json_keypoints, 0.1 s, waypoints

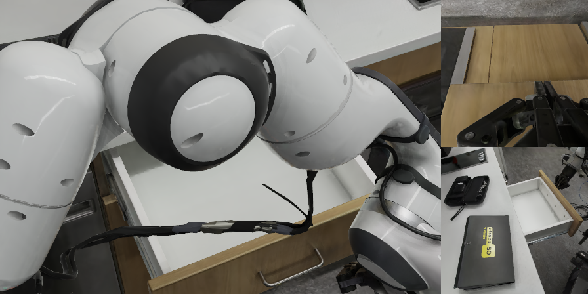R 493 -276 -135, 31 44 -84, -79 61 3, 0. Camera -77 -334 804, 57 30 -76, 47 -88 0
{"arm": {"points": [455.7, -329.2, -34.6, 501.2, -282.2, -135.7, 485.4, -270.0, -135.1]}}

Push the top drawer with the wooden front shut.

{"arm": {"points": [463.8, -334.3, -32.7, 513.1, -285.8, -131.3, 497.2, -273.7, -131.3]}}
